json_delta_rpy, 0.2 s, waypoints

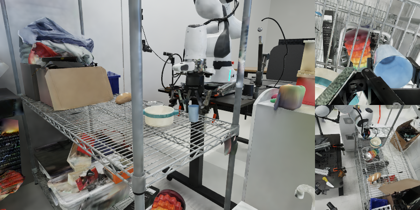R 606 273 48, -1 1 -100, -36 93 2, 48. Camera 1252 810 293, -62 -74 -25, -77 64 0

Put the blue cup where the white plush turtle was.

{"arm": {"position": {"x": 2.4, "y": 0.0, "z": -2.8}, "rotation": {"roll": -0.8, "pitch": -0.2, "yaw": -0.1}, "grip": 0.10}}
